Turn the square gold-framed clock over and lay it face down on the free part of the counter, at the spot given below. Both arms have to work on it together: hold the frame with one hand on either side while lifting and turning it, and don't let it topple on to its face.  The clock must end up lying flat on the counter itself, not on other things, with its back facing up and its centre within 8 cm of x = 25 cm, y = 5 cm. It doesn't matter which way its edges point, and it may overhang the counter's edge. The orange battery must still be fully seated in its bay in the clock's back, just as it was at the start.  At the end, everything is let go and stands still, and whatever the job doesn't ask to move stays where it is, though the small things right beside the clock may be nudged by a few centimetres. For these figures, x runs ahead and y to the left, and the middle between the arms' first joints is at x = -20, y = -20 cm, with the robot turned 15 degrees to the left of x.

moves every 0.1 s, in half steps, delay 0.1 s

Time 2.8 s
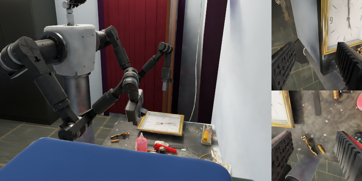C520 R503633489508593536471537412045e437627471 L550634602489591459473458413046e498628639

R511506517 L496518499497500503500
R511506517503498497500 L496518499498500505500
R514508522505498496500 L495520498495500504500
R516510526508498497500 L494522496495498504500e490512519
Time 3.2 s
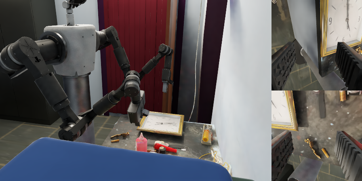C520 R505635492509592539471540413045e437627473 L551637601488589455474454415046e497629641

R513504519506498498500e498502494 L495518498e495510521
R512506517506498498500e497502492 L496518501499500503500
R514512516505498496500 L497520497497500503500
R516510522505498496500 L495524498495500504500
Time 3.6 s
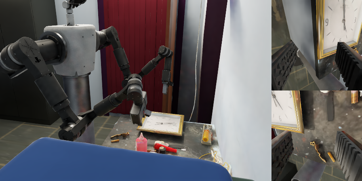C520 R508637496511589544472545415045e436628474 L550639598488586451476449417046e495631643

R511506517 L494518500
R511506517506496498500 L494518500499500503500
R516510520508496497500 L496520495497500503500e492510520
R516512522506498498500 L495524493495500504500e493510522
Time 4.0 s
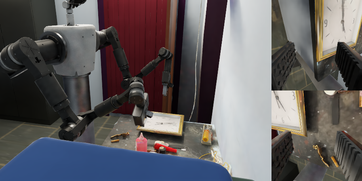C520 R511640499511587548474549417045e435628476 L550641596487583446477444420046e493633644

R512506517e497502492 L497522503
R512508517503498497500e497502491 L494520502499500504500
R516514515505498496500 L494520496497500503500
R517512517506498498500 L496522495497500503500
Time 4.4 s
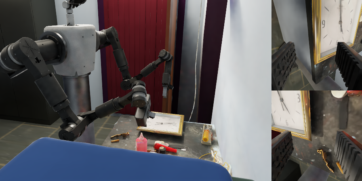C520 R514642502513585550474552418045e435629476 L550644595486581444478442422046e492634645

R512508515 L496520499e496508518
R514508514503498497500 L495518498499500503500e495508521
R517510517505498496500 L496524499497500503500
R518512519506498498500 L495524498497502503500
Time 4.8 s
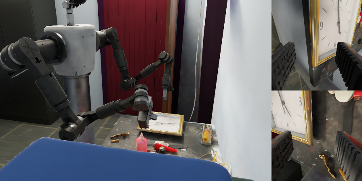C520 R517645504513584553475554420045e435629477 L550646593486579440479438424046e490635647

R514508514e499500492 L496520499
R513508512503498497500e498500488 L495520498499500503500
R517514511505498496500 L496522495497500503500
R518516515 L494524496497500503500e491508516
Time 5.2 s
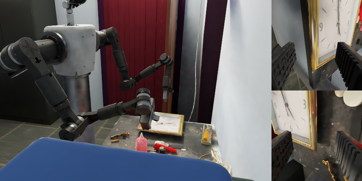C520 R521648508514581557477558422045e435629477 L551649592485576437479435427046e489636648

R511510513 L494518500e494506519
R512508510504498499500 L494520502501500504500
R517512513505498496500 L497520497499500503500
R517512513 L496522495499500503500
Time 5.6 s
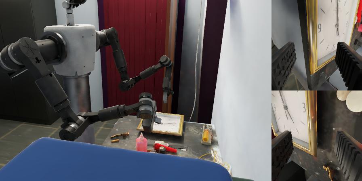C520 R524651509515580558477560424045e435628477 L551651590485574435480433429046e488637649

R515510512504498499500e503498490 L495520498499502503500
R514508510e502498487 L495518498
R511508507501498497500 L496518499501500502500e497504516
R511508507 L495516498499500503500e496506518
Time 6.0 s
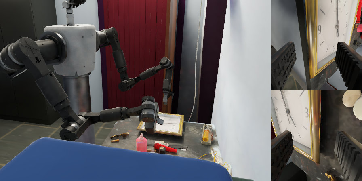C520 R526653511515578561477562425045e436628476 L551652588484572433481431430046e487637649

R511508507502500499500 L494518502
R511506507 L496518501
R509504507501498497500 L496516499501500502500
R506502506 L494514502
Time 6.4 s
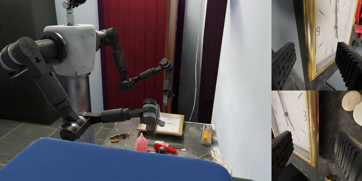C520 R528656511515578561477563426045e436628476 L551654587484571432481430431046e486638651

R506502506e502498489 L494514502
R508502505501498497500e502498487 L496514501
R507504502 L496514501e502502516
R505502502 L494512502501502502500e502502518
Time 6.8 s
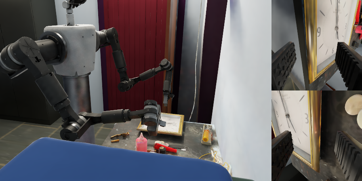C520 R529657512516577562478564427045e436627475 L551654586484570431482429432046e486638651

R506502504 L493514505
R506502504502500499500 L497514503
R506500504 L496512501
R504500505 L494512502
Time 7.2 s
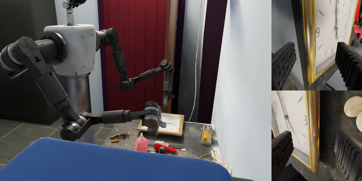C520 R530658512516576563477564427045e437627475 L551655586484570430482429432046e486638653

R506500504 L495512504
R506502504 L495512504501500502500
R504500505501498497500e500498489 L494512502
R504500505e500498487 L494514502
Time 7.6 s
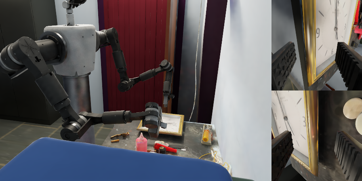C520 R531658513516575564478566428045e437627474 L551655586484570430482428433046e486638653

R504504501 L497512503e503502514
R505502502 L496512501e503502514
R506500504 L495514504
R504500505 L495512504
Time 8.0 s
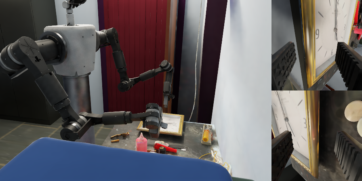C520 R532659512516576563478565428045e437627473 L551656585484569430482428433046e486639654

R504498505 L495512504501502502500
R501498504 L495512504
R501498504 L496510506
R501498504 L496510506
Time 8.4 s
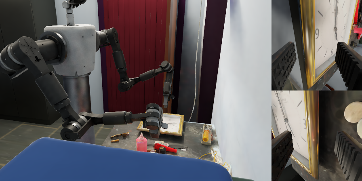C520 R532659512516576564478566428045e437626473 L551656584483569429482427434046e486639654

R501496504 L497506503
L496504501
hold
hold
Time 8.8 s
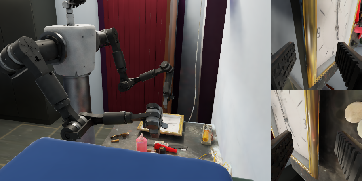C520 R532659512516576563478565428045e437626473 L550657585483569430482428433046e486639654

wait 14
R503506508 L499508496
R503510514 L497516492
R502512516 L497518491
R504512516 L496516489
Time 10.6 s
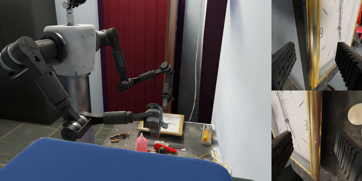C520 R533660514517575563479566428045e437626474 L550659585483569430482428433046e485639654

R502506512 L497512492
R502508510 L497510492
R502510510 L497512491
R502510512 L497512491
